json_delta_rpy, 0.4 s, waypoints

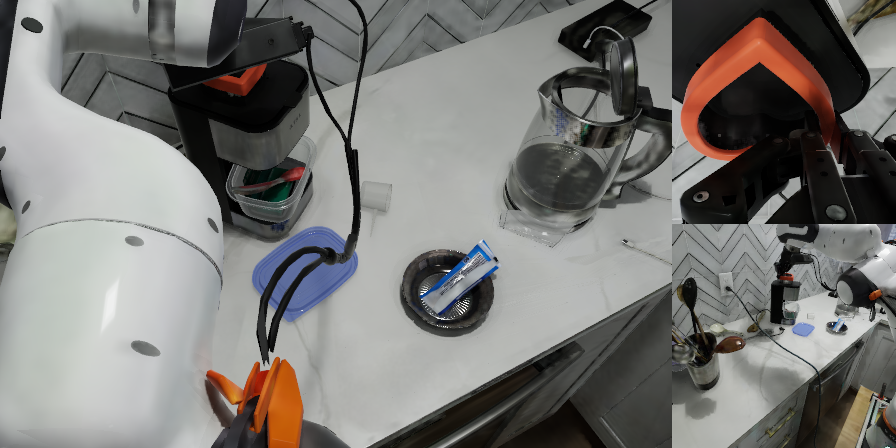R 754 -272 295, 43 -5 -90, 15 99 1, 13. Camera 151 -74 779, 48 -33 -81, -57 -82 0

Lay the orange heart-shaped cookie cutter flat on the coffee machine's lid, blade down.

{"arm": {"position": {"x": 3.0, "y": -2.4, "z": -11.9}, "rotation": {"roll": -0.6, "pitch": -0.7, "yaw": 1.0}, "grip": 0.00}}
